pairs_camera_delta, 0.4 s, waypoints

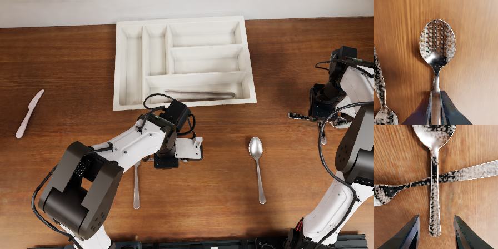R 381 -32 930, 0 37 93, -18 91 -36, 36. L -49 98 910, 8 36 93, 4 93 -36, 10. Camera 898, 0 -37 -93

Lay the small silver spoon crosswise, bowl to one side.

R: position x=+0 y=+12 z=+20 rotation rx=-1.0 ry=-0.4 rz=-0.4 grip=+1 | L: position x=+0 y=+0 z=+0 rotation rx=+0.1 ry=+0.0 rz=-0.1 grip=-10
